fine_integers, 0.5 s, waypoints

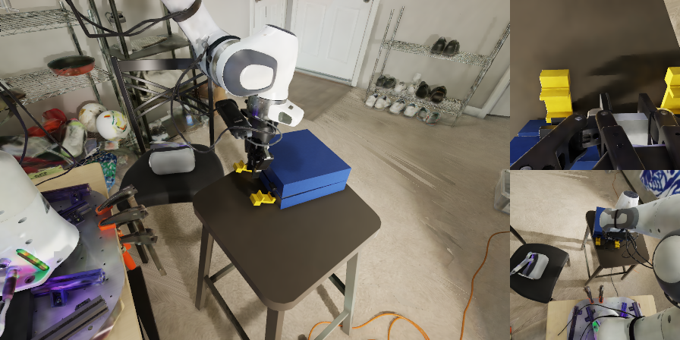R 504 -40 -2, -16 1 -99, 17 99 -2, 31. Camera 223 -494 441, 41 65 -64, 86 -52 3
50427,-3980,-185,-2521,-29723,40,3102

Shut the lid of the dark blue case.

50384,-3978,-505,-2497,-29676,43,5178
